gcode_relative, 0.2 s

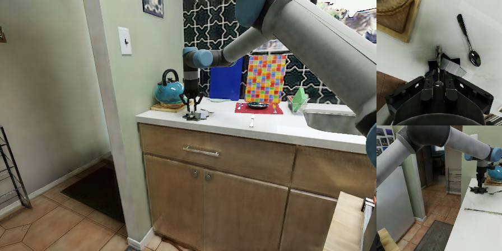R 804 -171 46, -1 0 -100, -73 -68 0, 22. Camera 137 523 285, 67 -66 -33, -71 -70 -3

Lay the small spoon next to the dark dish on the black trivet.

G91 G1 X-2.6 Y-22.2 Z18.8 A0.2 B0.3 C4.2 S21.9
